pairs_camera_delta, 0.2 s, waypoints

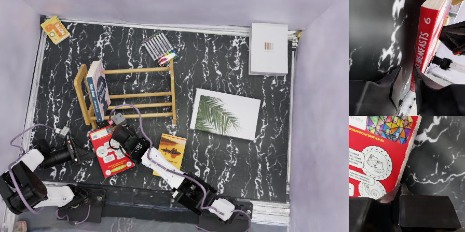R -197 113 1210, -45 -13 88, 75 -59 29, 0. L -343 161 1204, 81 -28 52, 43 -32 -84, 21. Camera 1231, 0 -13 -99

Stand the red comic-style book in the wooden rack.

R: position x=-13 y=+9 z=-6 rotation rx=-1.2 ry=-3.4 rz=-1.7 grip=+1 | L: position x=+5 y=+1 z=-10 rotation rx=+3.4 ry=+7.9 rz=+0.4 grip=+29
